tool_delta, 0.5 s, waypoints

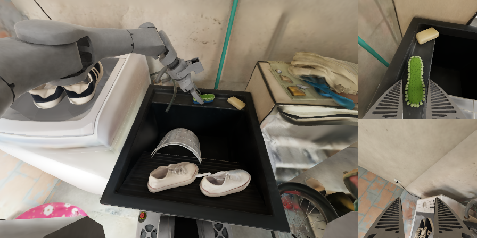R 96 -44 556, -72 18 67, 47 84 27, 83. L 108 516 570, 54 84 7, 12 0 -99, 57. Base. Head 0 51. Camera 546, 0 77 64, 100 1 0

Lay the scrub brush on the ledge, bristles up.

R500500500500500500501 L523512402500499500502
